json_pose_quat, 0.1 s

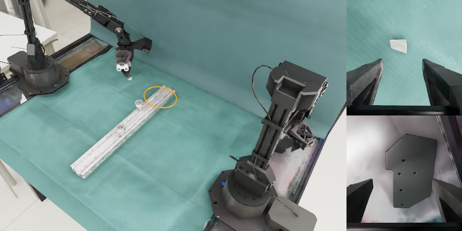R 285 -495 24, 4 -1 -100, 42 91 1, 63. L 235 207 45, 2 -5 -100, -83 -56 1, 40. Camera -460 -528 815, 56 39 -73, 58 -81 1
{"right": {"position": [0.285, -0.495, 0.024], "rotation": [0.020, 0.217, 0.976, -0.001], "gripper": 0.063}, "left": {"position": [0.235, 0.207, 0.045], "rotation": [0.015, 0.884, -0.467, 0.021], "gripper": 0.040}}

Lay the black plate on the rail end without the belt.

{"right": {"position": [0.293, -0.490, 0.023], "rotation": [0.023, 0.217, 0.976, 0.002], "gripper": 0.064}, "left": {"position": [0.245, 0.202, 0.037], "rotation": [0.011, 0.890, -0.455, 0.014]}}
